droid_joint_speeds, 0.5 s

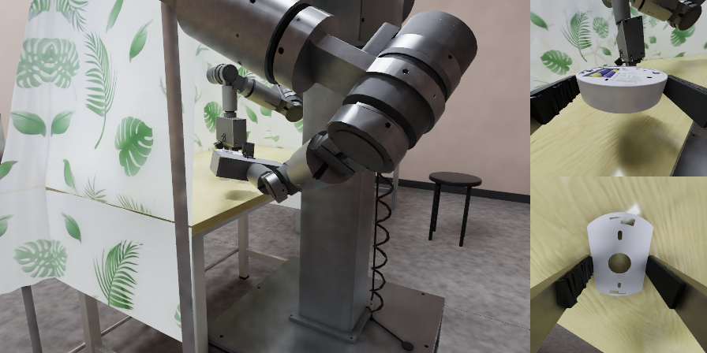R joints 143 -92 -139 -69 35 114 7, 325 -51 30, 0 0 -100, 85 -53 0, 58. L joints -27 -104 127 -112 21 -22 40, 179 112 104, 78 -63 0, -62 -76 -22, 93. Camera -369 835 278, 52 -82 -24, -84 -54 0

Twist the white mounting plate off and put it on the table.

[-0.03, 0.01, -0.02, 0.04, -0.01, -0.07, -0.02, 0.44, 0.00, 0.00, 0.00, 0.00, 0.00, 0.00, 0.00, 0.17]
